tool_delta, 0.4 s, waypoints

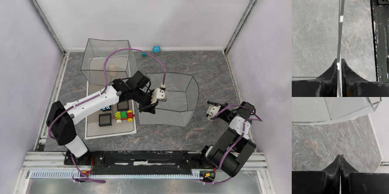R 323 849 441, -64 28 71, 34 -73 60, 0. L 32 792 366, 72 68 -15, -9 -12 -99, 4. Camera 966, -1 87 49, 100 1 0

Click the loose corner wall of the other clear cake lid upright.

R507501499500506500500 L497493516516501502496
